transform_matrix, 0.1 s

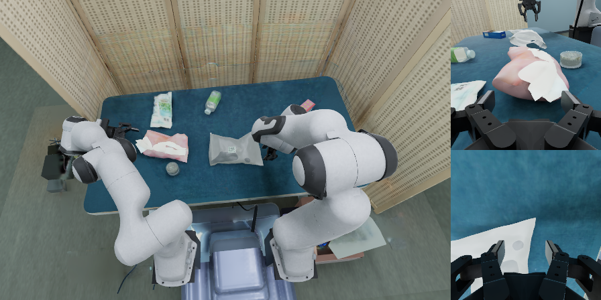R 392 -171 111, 0 26 -97, -100 -2 0, 52. L 527 476 60, -12 -96 -26, -98 16 -10, 85. Camera -169 15 1194, 47 0 -88, -3 -100 -2
right matrix: 0.022 -1.000 -0.003 0.392 -0.966 -0.022 0.257 -0.171 -0.257 -0.003 -0.966 0.111; gripper: 0.052
left matrix: -0.140 -0.982 -0.124 0.527 -0.238 0.155 -0.959 0.476 0.961 -0.104 -0.255 0.060; gripper: 0.085

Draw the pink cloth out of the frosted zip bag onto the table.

right matrix: 0.021 -1.000 -0.004 0.387 -0.963 -0.022 0.267 -0.178 -0.267 -0.002 -0.964 0.125; gripper: 0.085
left matrix: -0.136 -0.982 -0.130 0.526 -0.232 0.159 -0.959 0.488 0.963 -0.100 -0.250 0.085
